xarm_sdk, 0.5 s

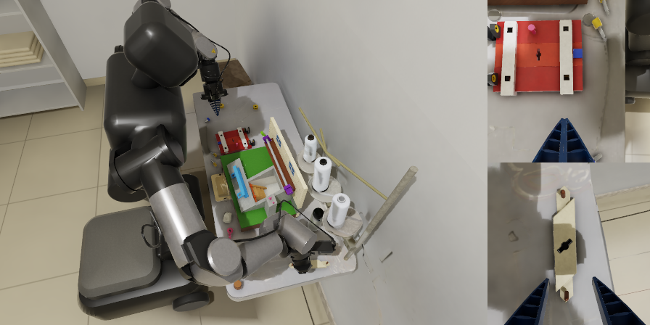R 385 -405 56, 26 -6 -96, -17 -99 1, 44. L 223 340 111, 3 -50 -87, -100 -5 -1, 0. Camera 115 -677 1085, 14 58 -80, 97 -23 0
right.set_servo_cartesian([385.2, -405.1, 55.5, 179.3, -15.3, -9.7])
right.set_gripper_position(372)
left.set_servo_cartesian([223.3, 339.6, 111.3, -179.6, -30.0, -87.1])
left.set_gripper_position(0)

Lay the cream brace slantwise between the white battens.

right.set_servo_cartesian([391.2, -401.8, 39.2, 179.3, -15.2, -9.5])
right.set_gripper_position(380)
left.set_servo_cartesian([223.4, 339.4, 111.1, -179.6, -29.9, -87.1])
